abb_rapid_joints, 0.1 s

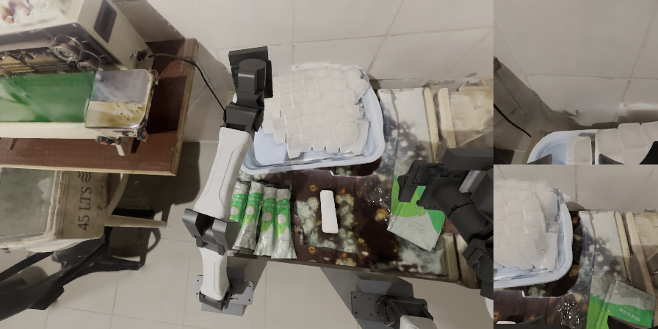R joints -1 72 71 -42 1 0, 335 -259 217, 74 -3 -67, -4 -100 1, 74. L joints -14 137 137 -28 -18 -7, 638 138 188, 88 10 -46, 8 -100 -5, 55. Camera 237 40 764, 24 19 -95, 4 -98 -18
T_ROB_R: MoveAbsJ [-0.9,71.6,71.3,-41.5,1.1,0.3], vmax, fine, tool0;
T_ROB_R: g_MoveTo 74.0;
T_ROB_L: MoveAbsJ [-13.9,137.4,136.6,-28.1,-17.9,-6.7], vmax, fine, tool0;
T_ROB_L: g_MoveTo 54.7;

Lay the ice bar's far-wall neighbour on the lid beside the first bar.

T_ROB_L: MoveAbsJ [-13.3,139.6,136.5,-27.5,-15.8,-7.2], vmax, fine, tool0;
T_ROB_L: g_MoveTo 56.1;
